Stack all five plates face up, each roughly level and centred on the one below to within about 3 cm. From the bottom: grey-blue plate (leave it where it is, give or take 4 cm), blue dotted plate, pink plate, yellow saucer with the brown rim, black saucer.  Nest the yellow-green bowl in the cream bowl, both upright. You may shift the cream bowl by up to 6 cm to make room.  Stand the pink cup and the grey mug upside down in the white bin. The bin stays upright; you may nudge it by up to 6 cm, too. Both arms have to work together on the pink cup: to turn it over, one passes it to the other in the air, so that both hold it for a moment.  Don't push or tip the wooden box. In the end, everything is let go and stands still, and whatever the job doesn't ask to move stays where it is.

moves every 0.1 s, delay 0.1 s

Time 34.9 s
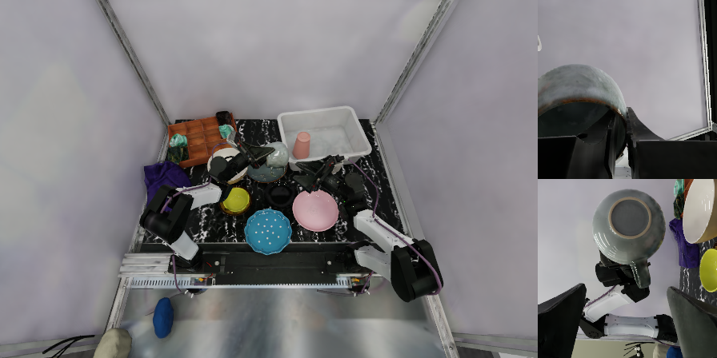C559 R527675364425496566498600503084 L505663380578471555477404481006

hold
L501502500
L501502500
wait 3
R497499501502500500500
R494500501503499499500
R486501503508496499500
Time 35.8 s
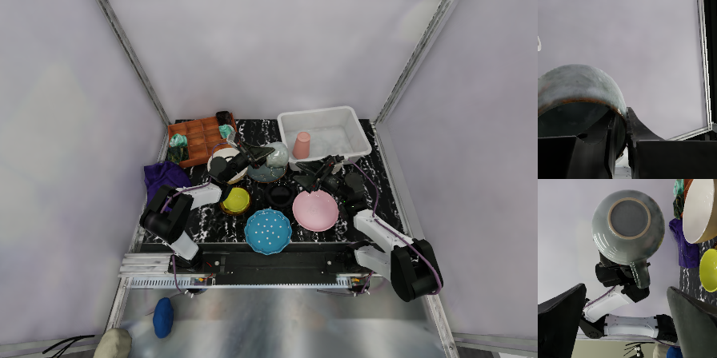C559 R526676365425496566498600503084 L505664380578471555478404482006

R479500504512494498500
R473499505517493498500
R469495503520492498500
R468491500520491500500 L499498500
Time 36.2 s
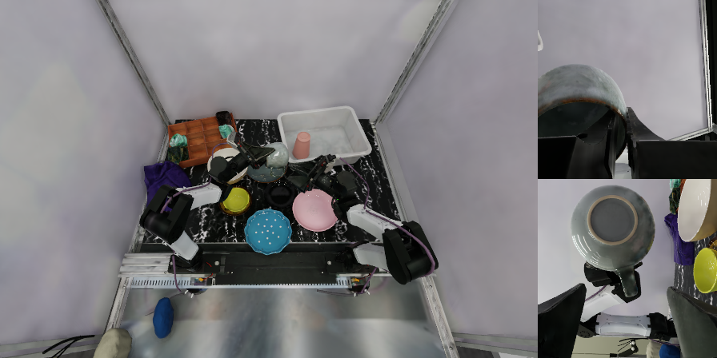C559 R520681367421497561500600505084 L505664380579472555478404482006

R469490499517491500500 L499498500
R471492497513491501500 L499498500
R471494495510491501500
R476496494508493501500
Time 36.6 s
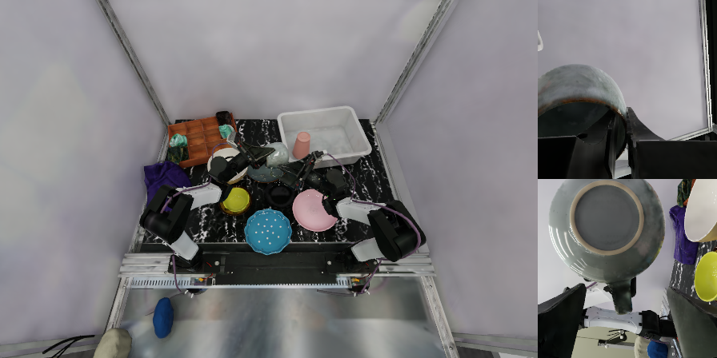C559 R510681367416491553499599515084 L505664380579472555478404482006

R481498494506494500500
R490496495506496500460
R496494497506498500460
R498495497505498500460
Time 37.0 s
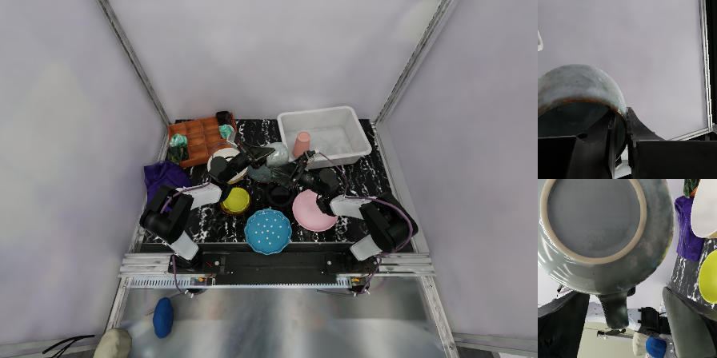C559 R505682366413490549498599517060 L505664380579472555478404482006

R498496497504499500460
R498496497504499500460
R498500498502499499473 L500497499
R498505498501499497482 L501497499
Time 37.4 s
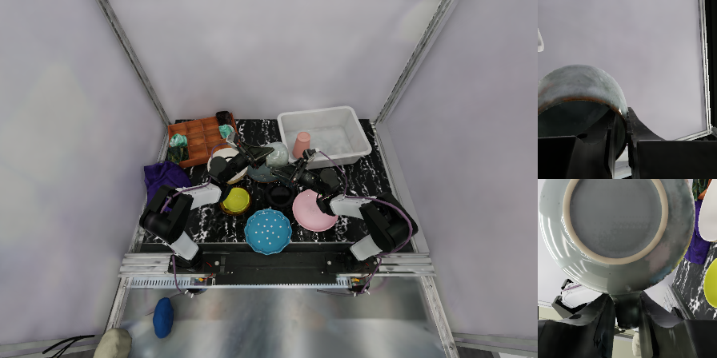C559 R505680366413486548496598521018 L505664381578472556478404484006

R499505498501499497483 L501498499
R499505498500499497483 L501498499
R499505499 L501498499
R499505500 L501498499
R499505499 L501498499
R499505499
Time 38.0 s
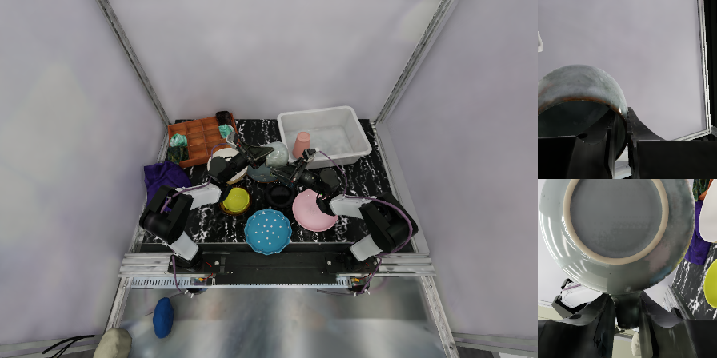C559 R505679366413486548496598521018 L505664381578472556477404483006

R499506499
R500506500
R500507500
R499506499
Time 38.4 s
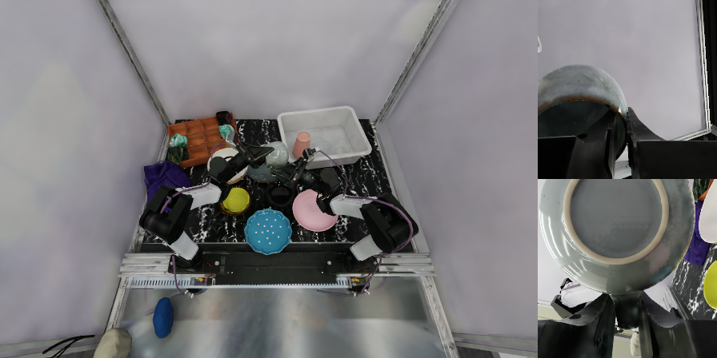C559 R505679366413486548496597522018 L505664381578471556477404482006

R500507499
R500506500 L501501500501501501523
R499506500 L501501500501501501523
R500505499 L501500500500501501520
R500497498499499503490
R500495498499499504490 L500497500
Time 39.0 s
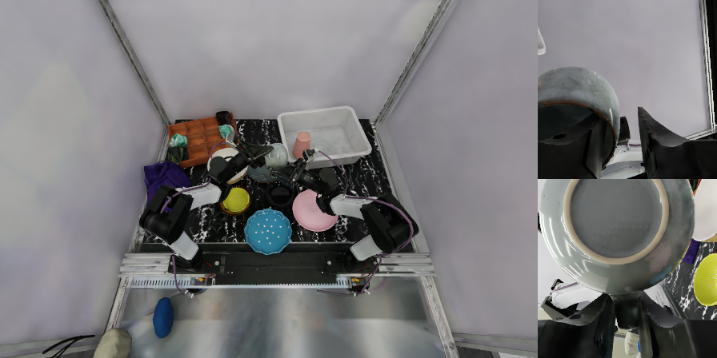C559 R504682367413490548501598522018 L505664381578472556479404481028

R500494498500499504490 L500497499
R500495498499499504490 L500497499
R500495498500499504490 L492499498499499499500
R501495498 L483502496499497499500
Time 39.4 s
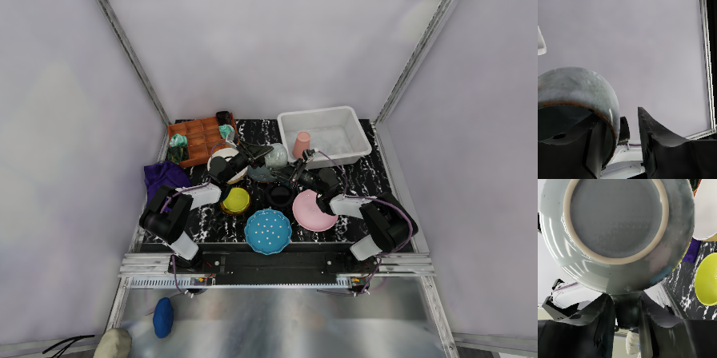C559 R504682367413490548500598521018 L505665381578472556479404481028

R517494507503504499490 L468510492498494504500
R534495517504508495490 L456520488497492509500
R551495536508510485490 L450533490497492519500
R563492554512512476490 L452542494498492528500
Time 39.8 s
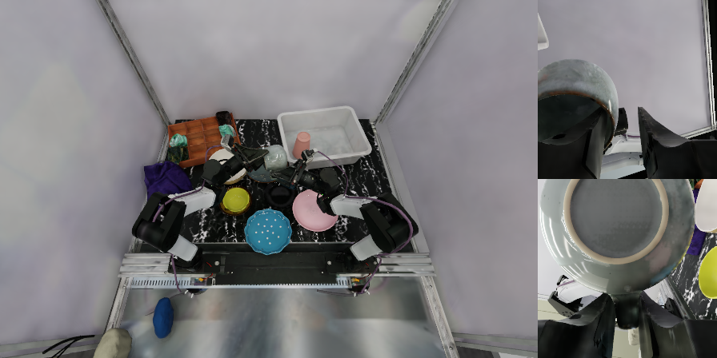C559 R506682365411490544500598522018 L498664377578475557483403481029

R565492565515511469490 L460554493497495535500
R558480560521505467490 L468579491489498542500
R553474552525500465490 L471598492483499546500
R553479549524498463490 L469603492481498547500
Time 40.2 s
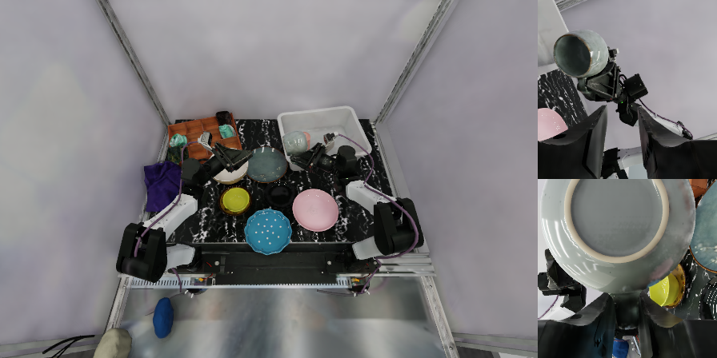C559 R526682385418511556528593524018 L484663374577486562508406468028

R555490550522499462490 L467597489482499546500
R558497551520500461490 L465589486484499546500
R558501551520500461490 L462586483485500545500
R558500552521500460490 L460586480485499545500
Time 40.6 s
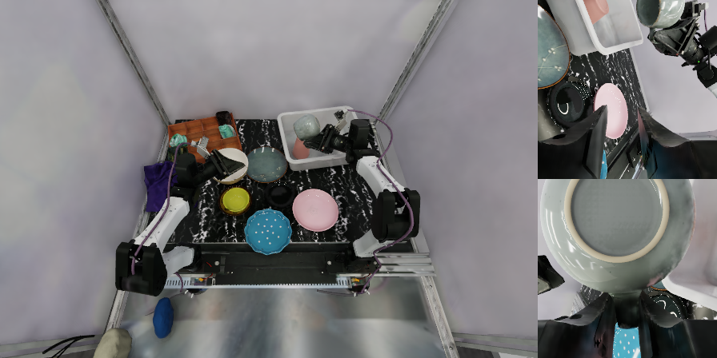C559 R541681401424529558556574537018 L476679372574518565545414474028

R559501555522501460490 L457586479485498546500
R560501556523501460490 L455583478486497546500
R561504558523502459490 L453578478487497545500
R561505560524502459490 L453574477488497544500
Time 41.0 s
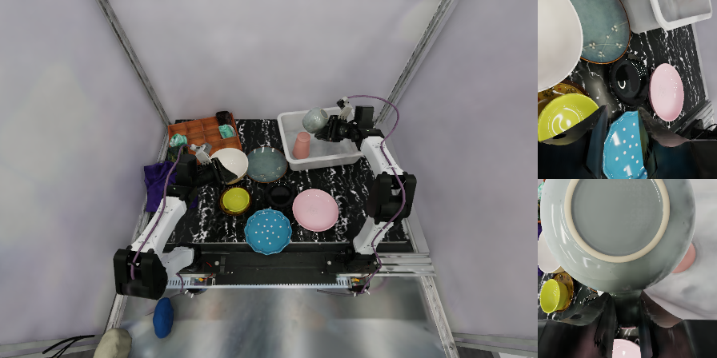C559 R554687417436546561576547545018 L466695369560546566574436477028

R560506561524502460490 L456566478488497540500
R560505561523502461490 L461561478488498536500
R555509553519502466490 L469554478487498529500
R550513545516502471490 L474550478487498523500
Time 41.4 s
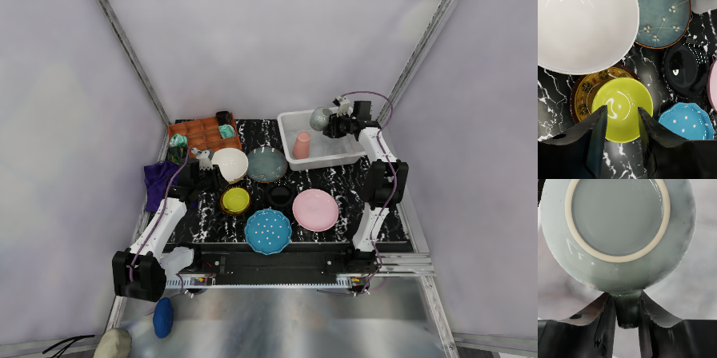C559 R567699432452558566586514550018 L457704368540562568591463480028

R539522530509501479490 L480544478487499516500
R530528522505501485490 L485541478486499512500
R523526517503501491490 L488540478486500509500
R519524513502501494490 L490539478485500508500
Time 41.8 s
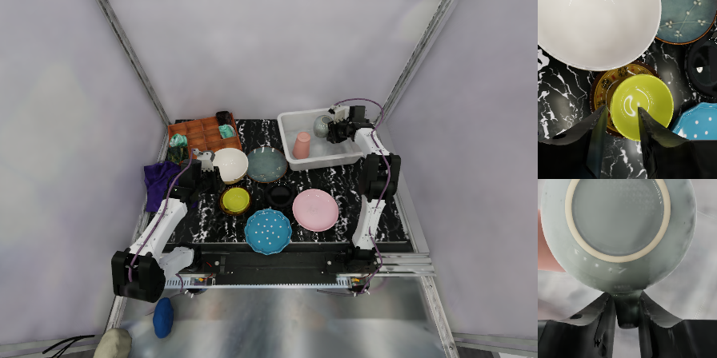C559 R574717436462568562586501551018 L453706368533565569594473481028

R516512512503501496490 L491539478485500507500
R515503512505501497490 L492539478485500506500
R515490514507501497490 L493535479486500505500
R515482515509501497490 L495526484489500504500
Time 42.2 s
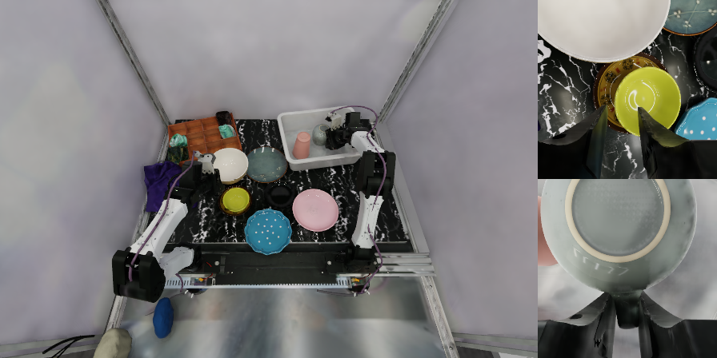C559 R575728435463574557586504551018 L452711365530569565595475482028

R515478515510501497490 L498513491494500502500
R514478515510501497490 L500503497
R514478515510501498490
R514478515510501498490
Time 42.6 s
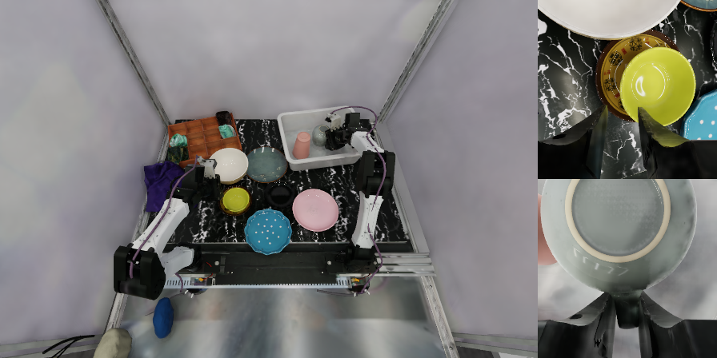C559 R575729435463574557586503551018 L451716362528575560596477484028

R513478514509501498490
R510480512508501498490
R504482509506501499490
R499483507505500499490
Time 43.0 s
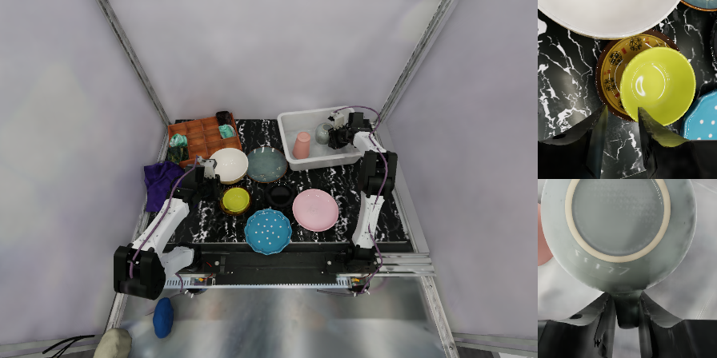C559 R579728437465572560587500550018 L451716362528575559596477484028

R497485505504500500490
R497486503
R498487503
R499487502 L500499502
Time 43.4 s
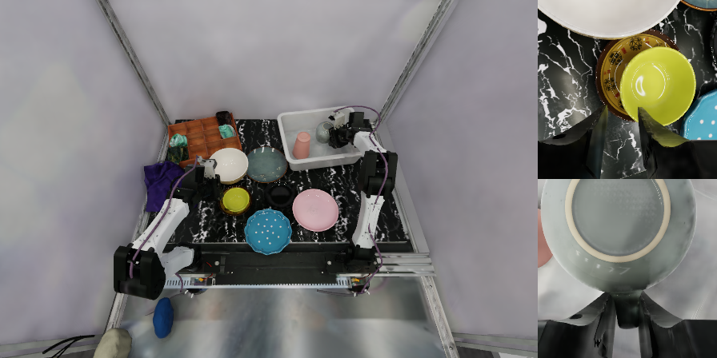C559 R579727438466571562587498550018 L451716362528575559596477484028

R499490502 L500499501
R499495501
L500499501
R500504498 L500498502
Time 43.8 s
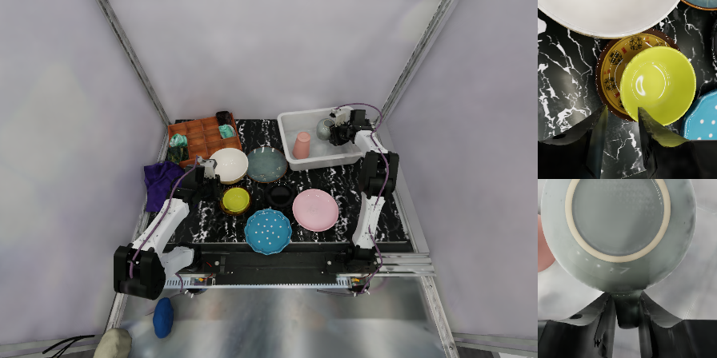C559 R579723439466569564587496550018 L451716362528576559596477485028

R500505498 L500498502
R500505498 L500498501
R500505498
R500505498
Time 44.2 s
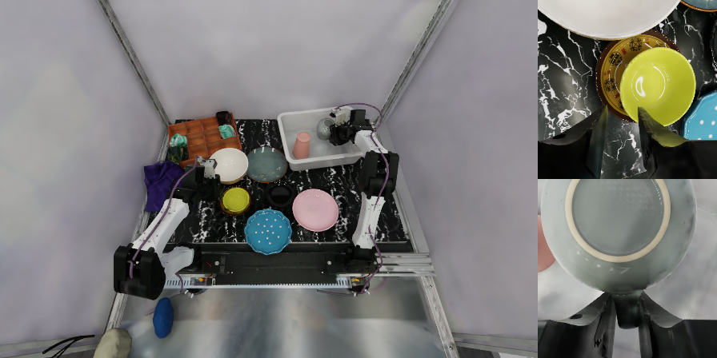C559 R579722439466569564587496550018 L451716362528575560596477484028

R500505498
R499505498
R500505498
R500509498497500500490 L502503502499501500500
R500514497496500500490 L503507504497501500500
R499524496494500500490 L505517508492502501500
R500535495492500501490 L506527512487502502500
R500541494491500501490 L508530514485503503500
R500546493490500501490 L509524516487504502500
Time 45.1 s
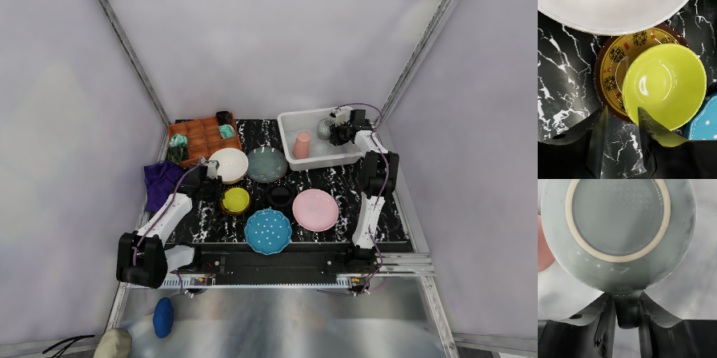C559 R579723439466569564587497550018 L451723362527582551596477487028

R499545490489500501490 L510516516492504501500
R499541487489500500490 L511514513494504501500
R500535487490500500490 L511512509495504501500
R500534486490500500490 L510511507495504502500
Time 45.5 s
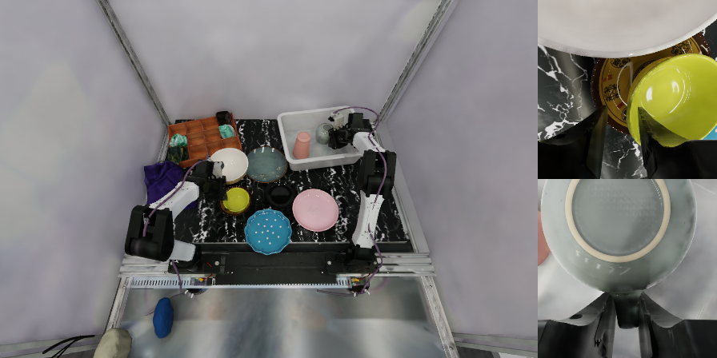C559 R579730438466572561587499550018 L453732364526588540597477488028

R500533486490500500525 L508505508497504501471
R499532486490500500525 L506500508499503501471
R499532486490500501523 L504496507501502500482
R499533485489500501500 L503497506501502501495
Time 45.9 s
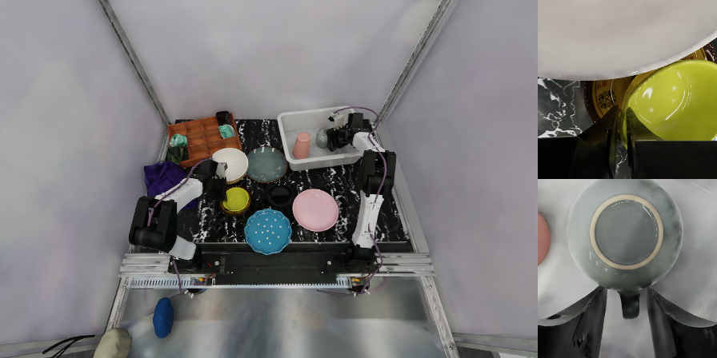C559 R579730439466572561587499549041 L454734365526590535596477487005

R499533484489500501500 L503497506501502501495
R498533484489500501500 L503497506500502501495
R499532484489500501500 L502497505
R499529485490500501500 L501497504
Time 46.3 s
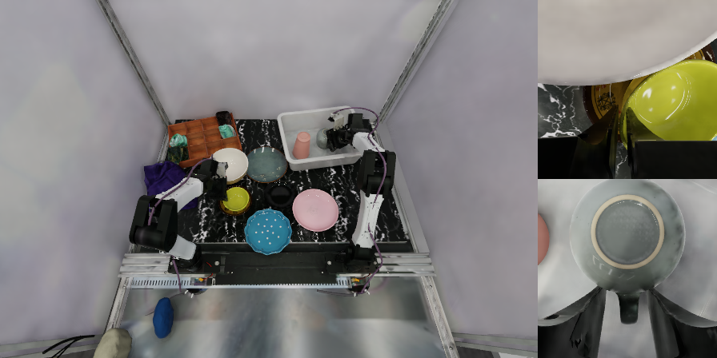C559 R579731438466572560587499549042 L455734366527590535596477486005

R499521487492500500500 L500497501
R499510491495500500500 L500498500
R500502496
R501499499
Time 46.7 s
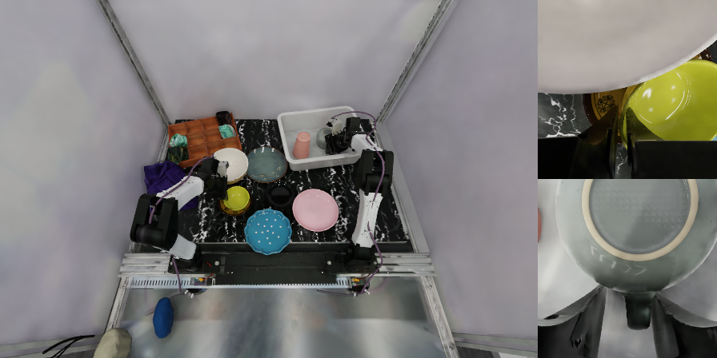C559 R579738435466577554587504549042 L455734366526590535596477485005

R501498500
R500498501
R500497501
R501498501
R501498501
R501498501
R500498501
R500498501
R500498501
R501498502
R501497502
R501497502
R500497502
R500497502
R500497502
R502492500502500500500 L499493500503500499495
R503487498 L499486499506499499495
R506473493505501500500 L498470499511499497495
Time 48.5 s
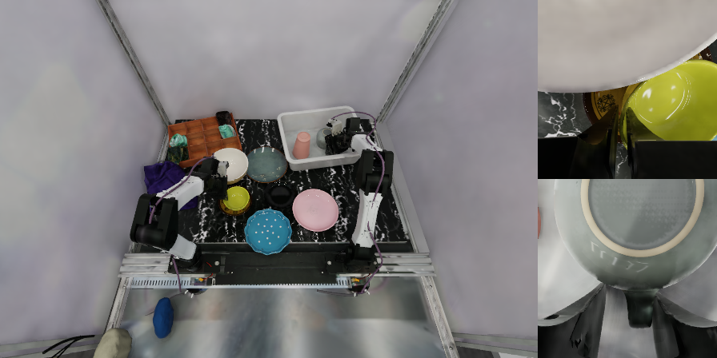C559 R579738434466578553587504549042 L455734366526590535596478485005

R507458488507502499500 L497456498515499496495
R509438486511502499500 L493444499512498497495
R512424490514503499500 L490440501507497498495
R512422488516503499500 L488436505502497500495
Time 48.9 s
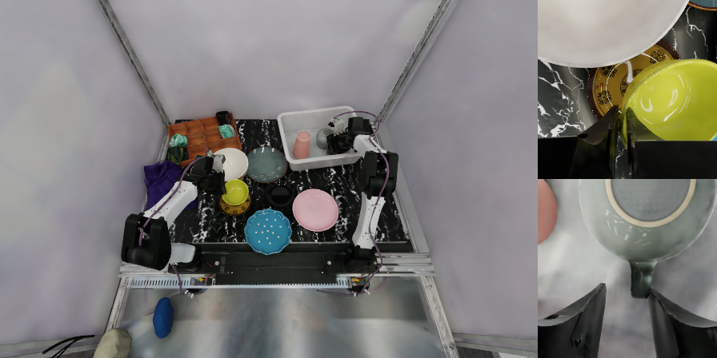C559 R580730430467576556587502548042 L455719368529582549596477482005

R510428484515502499500 L486433509501496500495
R505449466510502499540 L485440511501496501495
R501465454507501499540 L484452511499496501495
R497480440504500500532 L484475519497496501495
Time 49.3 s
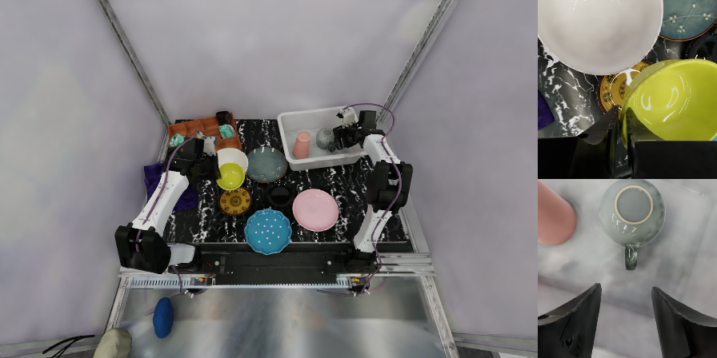C559 R582709423469568567588494546066 L453695374528578557596477483005

R497486435503500500505 L483492528496496501495
R497488434503500500500 L483513540497496501495
R497490434503500500500 L484524550500497501495
R498497442 L486533558502498500495
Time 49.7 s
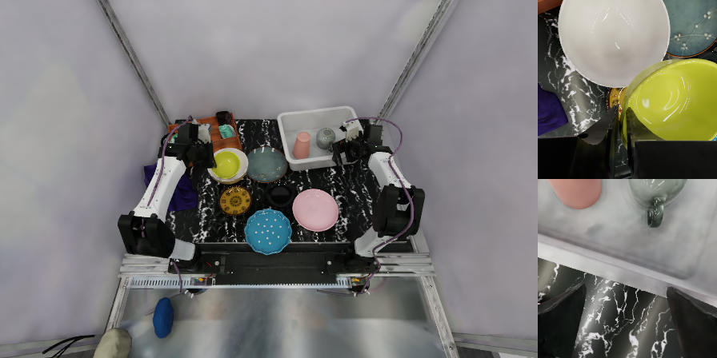C559 R581704401470567568589494546083 L448692383524580555597478489005

R500507448 L486536566505498500495
R501510468 L490541559503498499495
R501511484 L493547549500499499495
R499505497 L496542533498500499495
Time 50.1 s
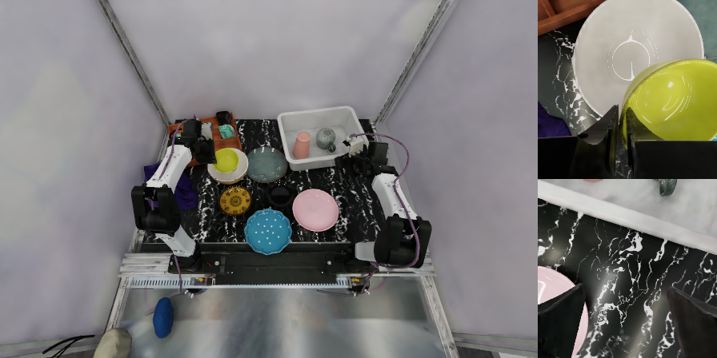C559 R581704386472565570590492544083 L445707397521583552598480493005

R499504500 L497535522497500499495
R499504500 L497517515
R499504500 L497503512
R499504500 L497496511504500498495
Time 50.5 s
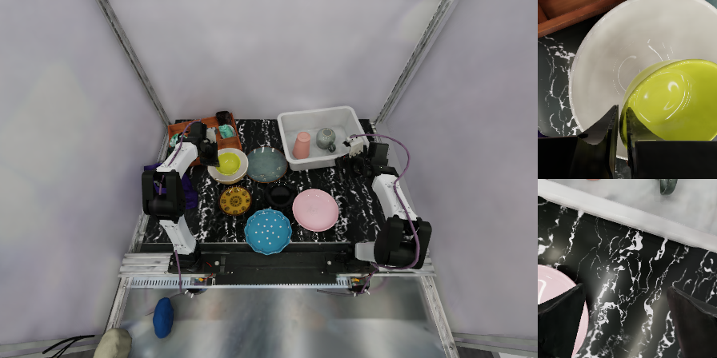C559 R581704386471565570589492544083 L444719401521587545598480494005

R499504500 L497495510504500498495
R499504500 L497497508503500498495
R499503500 L497498506
L499500504
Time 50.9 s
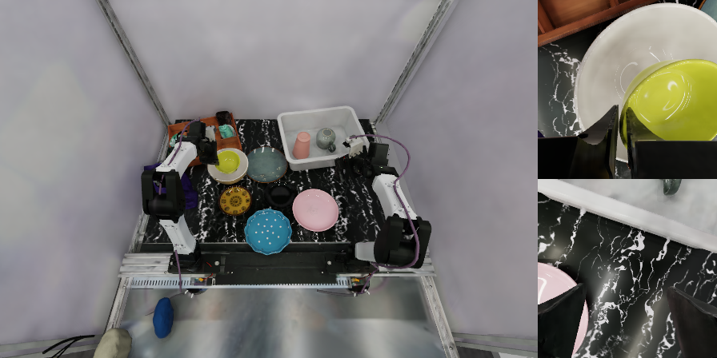C559 R581705386469566569589493546083 L444718403521585548598479495005

L502501502
L503501500
L502501499
hold
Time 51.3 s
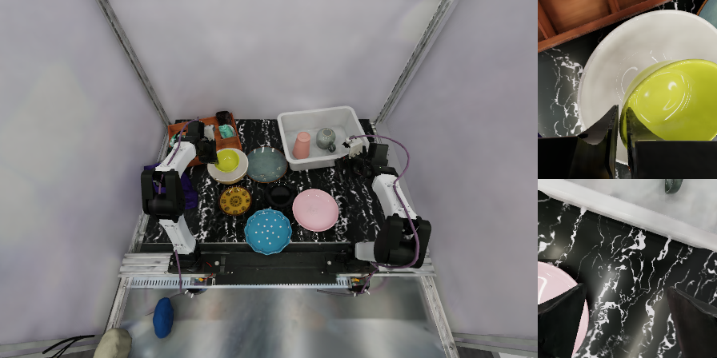C559 R580705386469566569589493546083 L443717404522584549597478494005

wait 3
L501505499498500501495
L501510500
L501521500494500501495
L500531499492500501495
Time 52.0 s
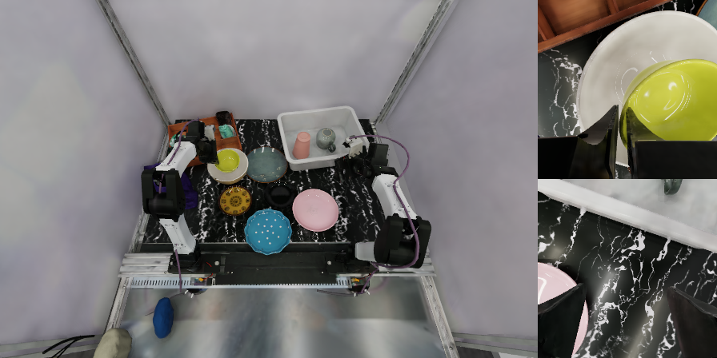C559 R580705386469565569589493546083 L444718404522585548597478494005

L500534500491500501495
L500532499492500501495
L499523498494500502495
L498515497495500502495
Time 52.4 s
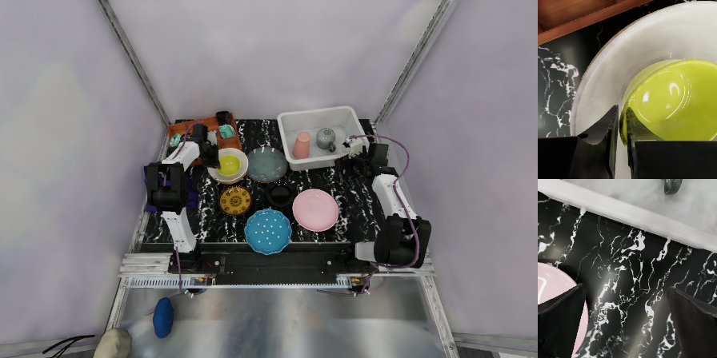C559 R580705386469565569589493546083 L443729404522589540597478496005

L498507497497500502517
L498503498498499502517
L498503496498499502515
L496506493497499503500
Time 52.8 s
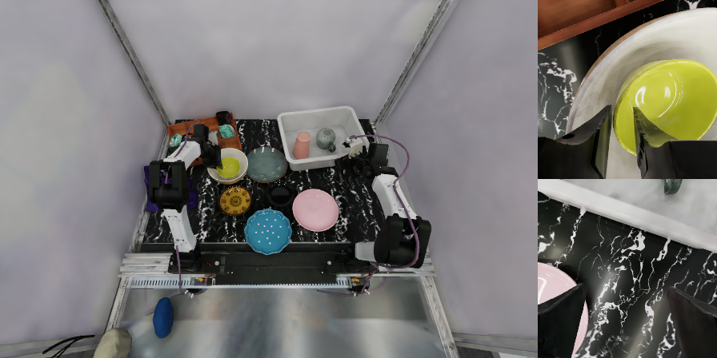C559 R580705386469565569589493546083 L444730405523589539597477496020

L496507491497499503500
L496507491497499503500
L496507491497499503500
R501503496499501502500 L495502491498499503500
R500505492497502504500 L495497491499499502500
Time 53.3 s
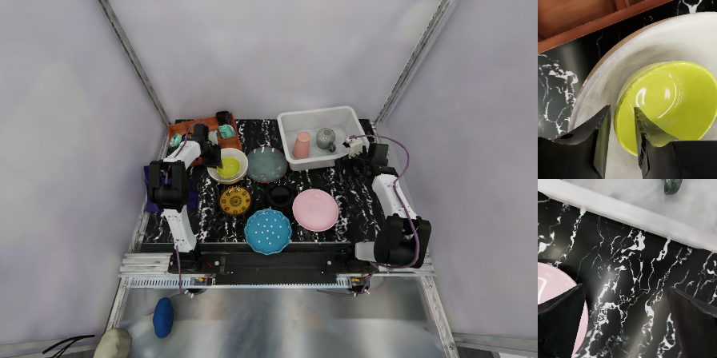C559 R580705386469566569589493546083 L444730405522589540597477496021

R500513481492505510460 L493483491503498501500
R499518471489508515460 L492469491506498501500
R497525459484510522460 L496450490512498501500
R493529451481511526487 L501435491516499501500
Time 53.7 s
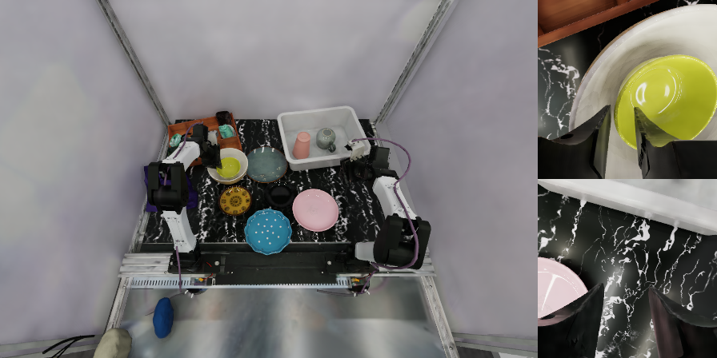C559 R582710381469568567591501541044 L443727404521588542598478496021

R491529449480511528491 L519448477515501504500
R489528449480511529500 L536466465511502506500
R487523455482509526500 L553490452506503508517
R487517461485508524500 L561500449504503509517
